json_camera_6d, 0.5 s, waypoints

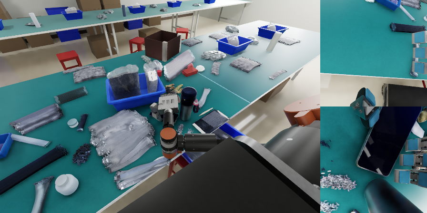R 27 52 849, 13 73 67, -58 61 -54, 58, tips -99 -54 143, -121 -144 145, -84 -145 139, -48 -146 130. L -602 445 191, -32 57 76, 26 -72 64, 102, tips -103 47 144, -132 166 143, -104 184 141, -72 195 139. Base. Head -32 44. Camera 649, 1 -72 -69
{"right": {"position": [0.027, 0.052, 0.849], "rotation": [0.806, 0.315, -0.501, -0.576, 0.610, -0.544], "gripper": 0.058, "thumb": [-0.099, -0.054, 0.143], "index": [-0.121, -0.144, 0.145], "middle": [-0.084, -0.145, 0.139], "ring": [-0.048, -0.146, 0.130]}, "left": {"position": [-0.602, 0.445, 0.191], "rotation": [-0.913, -0.399, -0.082, 0.257, -0.721, 0.643], "gripper": 0.102, "thumb": [-0.103, 0.047, 0.144], "index": [-0.132, 0.166, 0.143], "middle": [-0.104, 0.184, 0.141], "ring": [-0.072, 0.195, 0.139]}, "base": [0.000, 0.000, 0.000], "head": [-0.559, 0.768]}

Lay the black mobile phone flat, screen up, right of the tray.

{"right": {"position": [0.027, 0.023, 0.807], "rotation": [0.805, 0.321, -0.499, -0.579, 0.607, -0.544], "gripper": 0.054, "thumb": [-0.098, -0.054, 0.143], "index": [-0.122, -0.144, 0.145], "middle": [-0.080, -0.138, 0.136], "ring": [-0.051, -0.151, 0.132]}, "left": {"position": [-0.602, 0.445, 0.190], "rotation": [-0.912, -0.403, -0.076, 0.263, -0.718, 0.644], "gripper": 0.102, "thumb": [-0.102, 0.047, 0.144], "index": [-0.131, 0.165, 0.143], "middle": [-0.103, 0.183, 0.142], "ring": [-0.072, 0.194, 0.139]}, "base": [0.000, 0.000, 0.000], "head": [-0.555, 0.768]}
